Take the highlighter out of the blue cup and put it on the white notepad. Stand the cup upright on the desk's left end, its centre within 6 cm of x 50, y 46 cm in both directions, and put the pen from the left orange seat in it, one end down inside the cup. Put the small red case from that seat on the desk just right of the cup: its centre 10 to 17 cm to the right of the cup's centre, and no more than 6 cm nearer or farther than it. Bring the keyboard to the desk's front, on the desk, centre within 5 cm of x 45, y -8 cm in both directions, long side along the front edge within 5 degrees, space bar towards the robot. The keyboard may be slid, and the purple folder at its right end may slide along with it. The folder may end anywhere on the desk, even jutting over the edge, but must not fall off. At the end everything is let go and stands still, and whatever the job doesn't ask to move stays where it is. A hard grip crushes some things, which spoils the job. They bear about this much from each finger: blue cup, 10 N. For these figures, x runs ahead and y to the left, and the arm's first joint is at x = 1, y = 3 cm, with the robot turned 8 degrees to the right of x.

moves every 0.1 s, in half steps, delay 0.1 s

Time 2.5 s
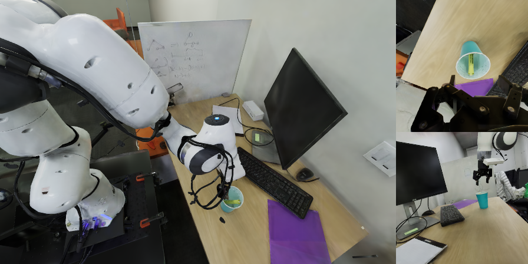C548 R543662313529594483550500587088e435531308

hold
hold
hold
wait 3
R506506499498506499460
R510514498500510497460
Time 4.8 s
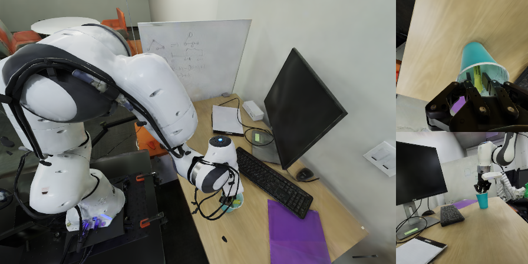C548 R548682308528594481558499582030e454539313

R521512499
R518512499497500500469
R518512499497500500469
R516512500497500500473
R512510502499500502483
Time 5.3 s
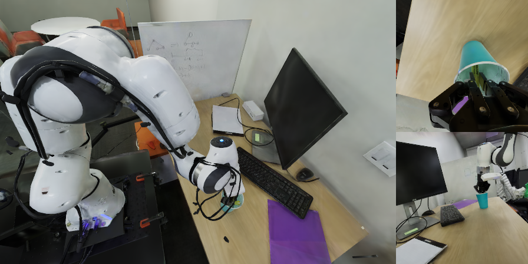C548 R550683308529594481558499582015e455540313

R504510501499500502486
R499510502499500502486
R494510501500500503486
R492510501
R492510501
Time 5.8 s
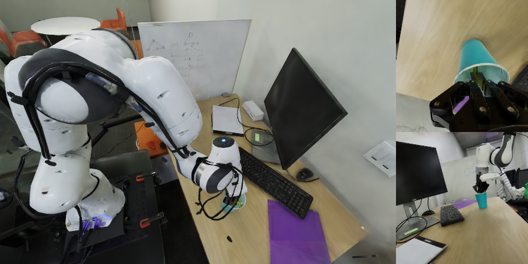C548 R552683308529594480558499582014e456540313

R492510501
R492510501
R492510501
R492510501
R492510501
R492510501
R492510501
R492510501
R492510501
R492510501
R492480501
R493450499
R493396499
R491344495
R485300493
R475280493
R465308528502470510490
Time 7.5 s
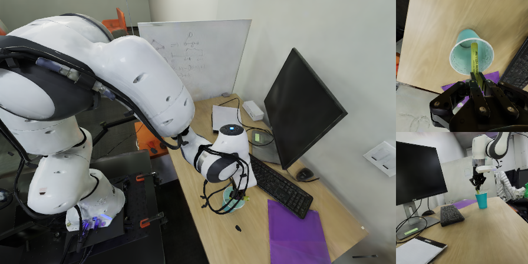C548 R556665308530593480559499581014e447535310

R460346563506442518490
R458406600507416526490
R462452621508400532490
R468484633504392534490
R475498636502388535490
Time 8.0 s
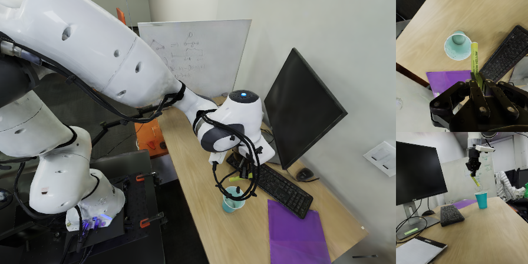C548 R553643322526596494523500597013e432530308

R482506637497386536490
R490512638494386536490
R495516637491386534490
R497518638489386532490
R498520637485386532490
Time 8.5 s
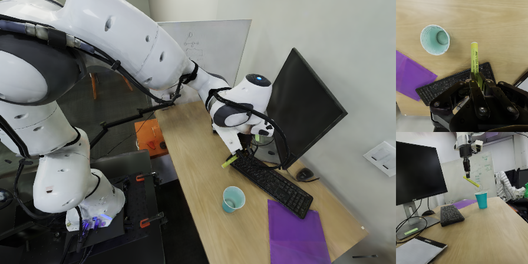C548 R551645346507600499455504589013e440533315

R498520637482386529490
R500520631477386525490
R501518629473386522490
R503520628471386517490
R506518627469386513490
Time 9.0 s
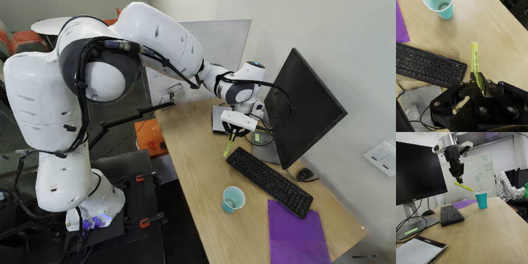C548 R550651372498599485407504537013e453541327

R506520627470388509490
R507522629468388505490
R507524629468388502490
R507526629468388498490
R509532630469390493490
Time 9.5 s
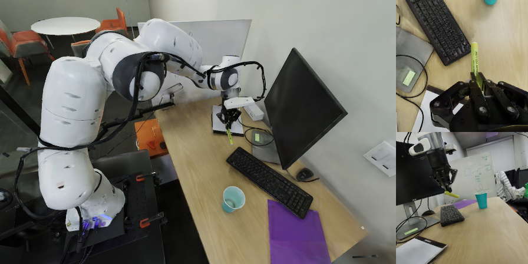C548 R550658397515594468406504467013e459552341

R512536635473390489490
R516546643477388484490
R516554646478388482490
R516568649482390481490
R518580650486392479490
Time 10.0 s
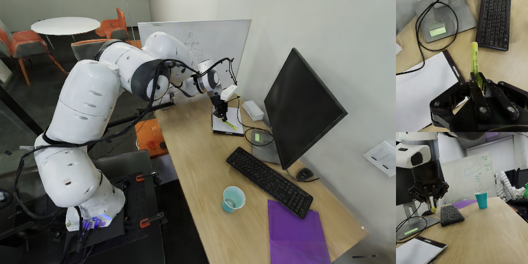C548 R551669424548584475450502413013e459561353

R524596642491404480490
R528606635492414481490
R531602612494436485490
R533592593496456489490
R531564571498472493490
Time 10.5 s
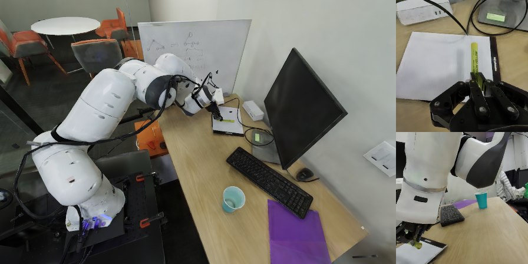C548 R553691447564577501502500400013e462576362

R531542558499482494490
R526512541501488496490
R514510527501492498490
R507510516502494501532
R504510511500494503533
